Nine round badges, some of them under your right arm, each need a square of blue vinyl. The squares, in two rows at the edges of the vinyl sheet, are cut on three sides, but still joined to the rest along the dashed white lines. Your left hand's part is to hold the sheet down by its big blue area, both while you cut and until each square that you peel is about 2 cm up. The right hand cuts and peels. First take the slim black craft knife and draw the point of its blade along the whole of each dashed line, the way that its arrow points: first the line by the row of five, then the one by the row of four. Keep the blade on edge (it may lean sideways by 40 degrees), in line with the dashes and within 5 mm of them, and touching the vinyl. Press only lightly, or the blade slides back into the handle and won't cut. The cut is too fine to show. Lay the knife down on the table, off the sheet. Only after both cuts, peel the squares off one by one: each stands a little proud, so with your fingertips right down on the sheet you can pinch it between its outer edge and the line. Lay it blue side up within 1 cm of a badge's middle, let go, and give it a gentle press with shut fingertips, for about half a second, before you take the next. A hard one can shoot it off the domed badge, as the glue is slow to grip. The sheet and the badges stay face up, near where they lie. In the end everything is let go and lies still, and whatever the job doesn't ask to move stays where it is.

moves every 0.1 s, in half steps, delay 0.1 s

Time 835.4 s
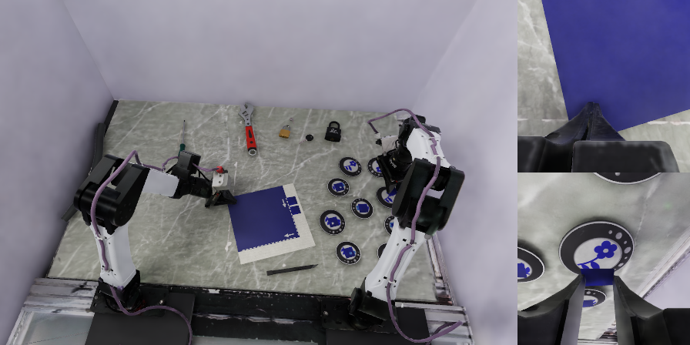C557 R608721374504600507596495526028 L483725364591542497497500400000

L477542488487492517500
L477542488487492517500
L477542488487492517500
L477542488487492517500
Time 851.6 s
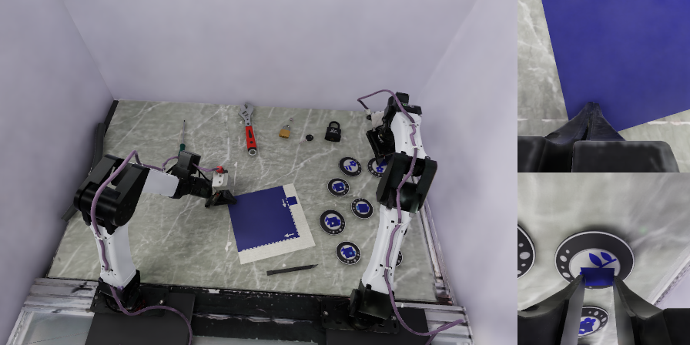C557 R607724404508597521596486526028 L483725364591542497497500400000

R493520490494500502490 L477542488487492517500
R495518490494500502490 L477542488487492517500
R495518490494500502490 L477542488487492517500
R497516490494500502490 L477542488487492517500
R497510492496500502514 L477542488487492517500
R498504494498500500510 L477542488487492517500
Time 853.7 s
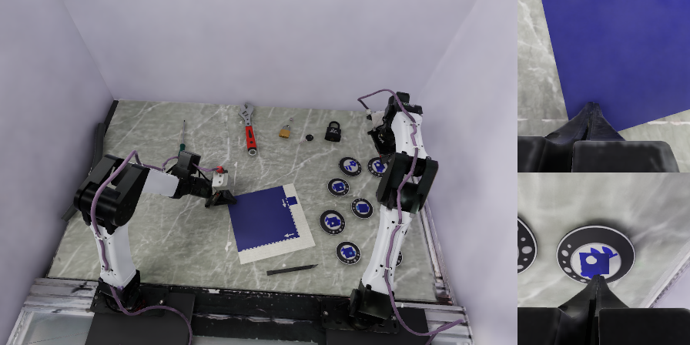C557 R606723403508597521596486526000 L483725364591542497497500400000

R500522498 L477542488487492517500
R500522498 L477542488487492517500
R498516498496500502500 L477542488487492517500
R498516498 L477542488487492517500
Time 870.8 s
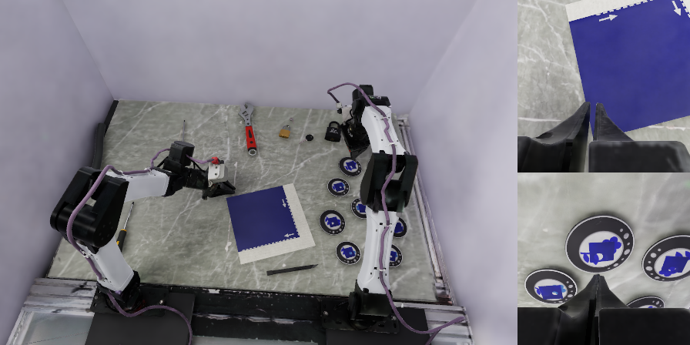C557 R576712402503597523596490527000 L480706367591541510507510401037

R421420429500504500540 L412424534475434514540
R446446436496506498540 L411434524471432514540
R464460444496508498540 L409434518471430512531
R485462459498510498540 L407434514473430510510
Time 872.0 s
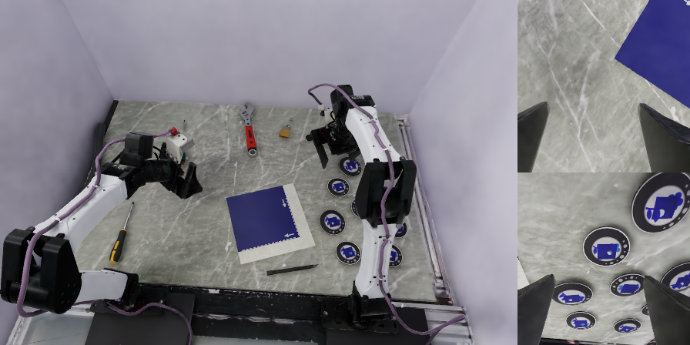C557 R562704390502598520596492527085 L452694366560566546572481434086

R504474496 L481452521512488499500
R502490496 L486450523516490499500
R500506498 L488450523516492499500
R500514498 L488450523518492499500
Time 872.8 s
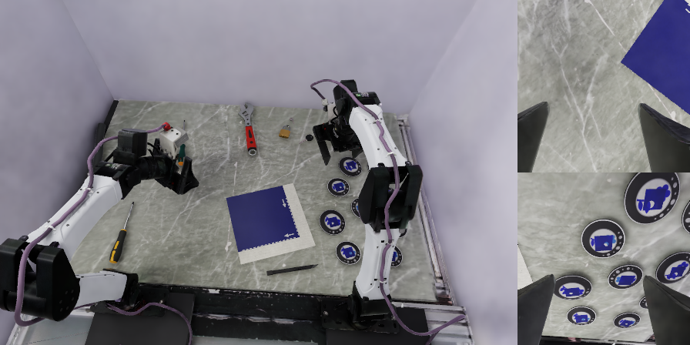C557 R563699389504597523596490525085 L450687368558562553576484437086

R500512502 L500506500
R500510502 L500508500
R500510502 L500508500
R500510502 L500508500
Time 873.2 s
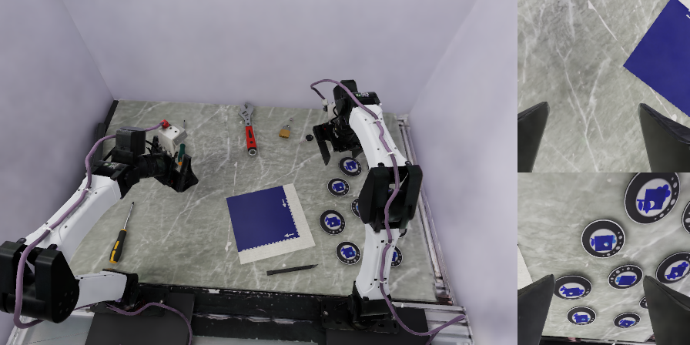C557 R563699389504597523596490525085 L450687368557562553576484437086

R500508502 L502508500
R500502502 L502508500
R500500502 L500508498
R500498502 L500508498
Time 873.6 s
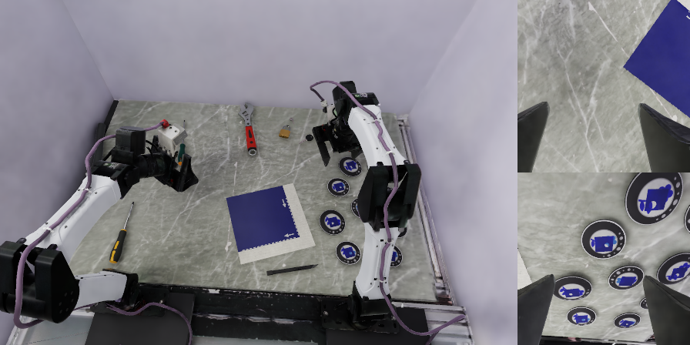C557 R563700389504597522596491525085 L450687369557562554576485437086

L500508496
L500508496
L500506498
L500504498
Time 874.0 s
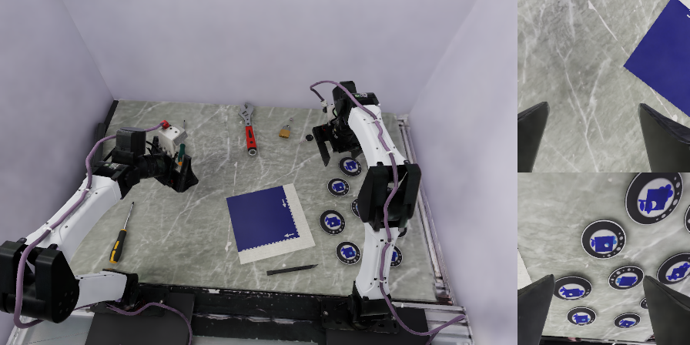C557 R563700389504597522596491525085 L450688368557562553576484437086

hold
hold
hold
hold
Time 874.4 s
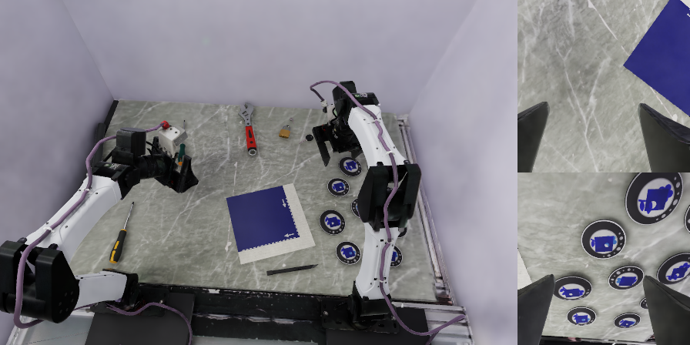C557 R563700389504597522596491525085 L450688368557562553576484437086

hold
hold
hold
hold
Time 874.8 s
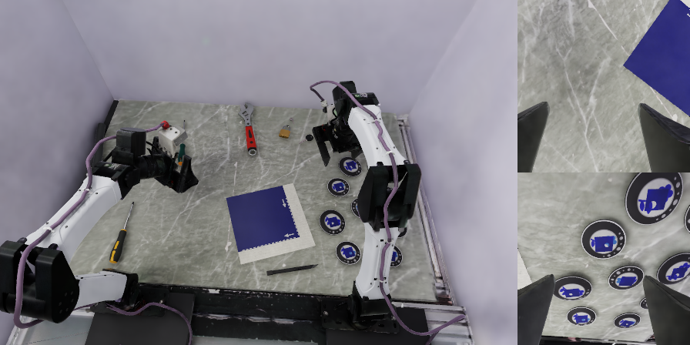C557 R563700389504597522596491525085 L450688368557562553576484437086

hold
hold
hold
hold
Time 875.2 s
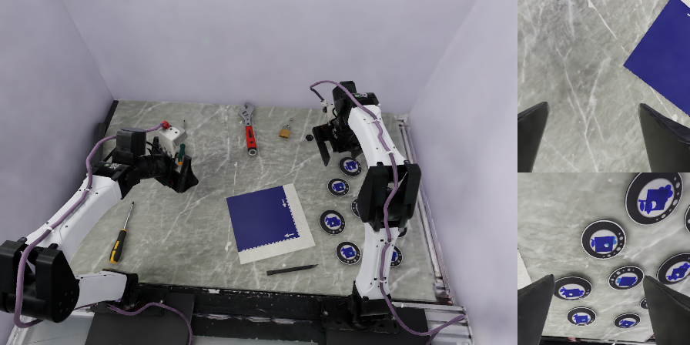C557 R563700389504597522596491525085 L450688368557562553576484437086

done
